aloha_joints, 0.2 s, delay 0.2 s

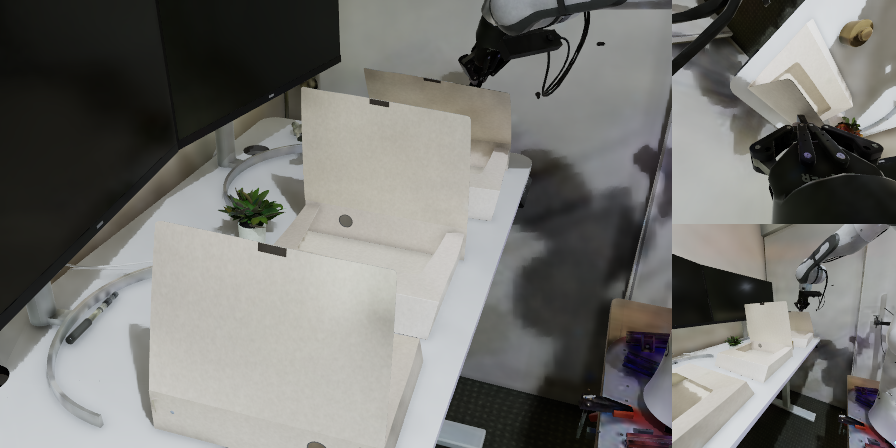R joints -21 -8 -16 -116 -4 130 5, 479 -379 240, 27 -23 -94, 63 78 -1, 0. Camera 242 1088 745, 30 -81 -50, -94 -35 1
[-0.367, -0.131, -0.288, -2.025, -0.070, 2.267, 0.080, 0.00]

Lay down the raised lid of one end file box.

[-0.344, -0.196, -0.234, -2.265, -0.119, 2.447, 0.185, 0.00]
